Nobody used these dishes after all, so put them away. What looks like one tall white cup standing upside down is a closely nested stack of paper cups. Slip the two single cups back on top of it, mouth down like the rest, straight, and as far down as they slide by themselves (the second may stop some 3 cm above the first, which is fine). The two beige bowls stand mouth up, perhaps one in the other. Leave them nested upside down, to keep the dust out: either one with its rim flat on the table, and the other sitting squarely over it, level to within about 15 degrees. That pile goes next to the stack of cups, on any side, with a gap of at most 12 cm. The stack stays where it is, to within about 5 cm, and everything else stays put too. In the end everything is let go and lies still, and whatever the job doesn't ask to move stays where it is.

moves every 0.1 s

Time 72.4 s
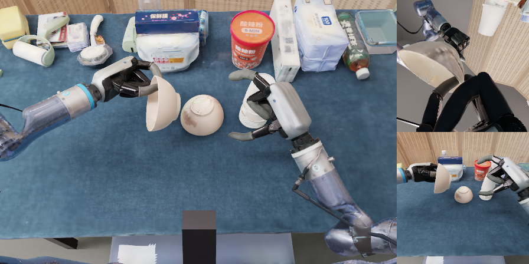C560 R519627336400501500499443582098e597603266 L485631352593469479526514596003e424568308

L549484487505505474500
L541486489505504478500
L527491494504502485500
L518495495502501491500
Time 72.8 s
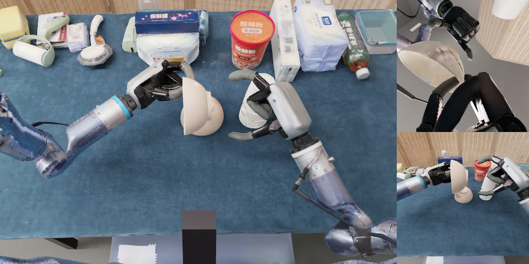C560 R519627336400501500499443582098e597603266 L500626348580447472533501594003e430583304

Re499499505 L507498499501500496500
Re499499505
hold
hold
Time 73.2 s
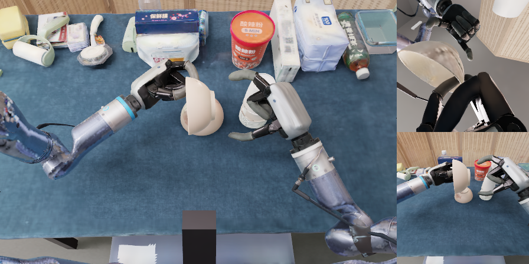C560 R519627336400500500500443582098e597602267 L501626348579445472533499594003e431585304

hold
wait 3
R494501500501499500500
R488501501
R477500502500496500500
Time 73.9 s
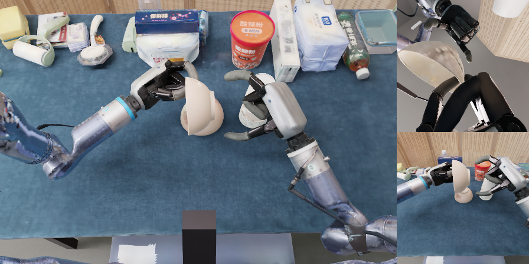C560 R516628336400501498498442582098e595603268 L501626348579445472533499594003e431586303

R470500504500495500500
R472500503
R476500500
R482500500
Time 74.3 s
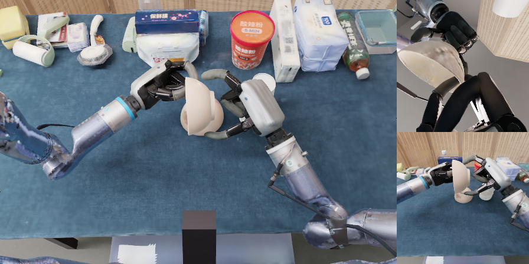C560 R506628337400501495495442581098e591605271 L501626348579445472533499594003e431586303

R486499500
R493500501e496500506
R497500500e498499505
hold
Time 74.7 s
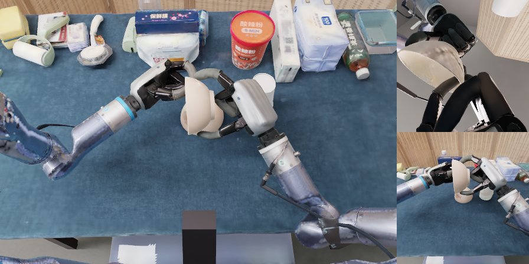C560 R503628337400501495496442582098e589606272 L501626349579445472533499595003e431586303

hold
hold
R499500499500499500475
R499500499500499500475
